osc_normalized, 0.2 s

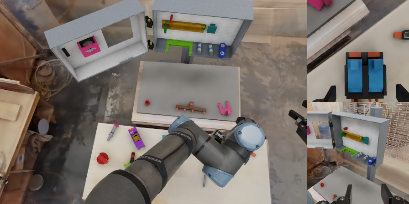R 448 -281 1215, 75 52 -41, 57 -82 0, 47. L 393 -174 875, 5 -6 -100, -63 -77 2, 88. Camera 247 80 1769, 35 5 -94, 5 -100 -3

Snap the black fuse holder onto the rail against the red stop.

[0.001, 0.000, -0.002, 0.003, 0.004, -0.002, -0.07, 0.006, -0.005, -0.115, 0.000, 0.000, 0.000, -1.00]
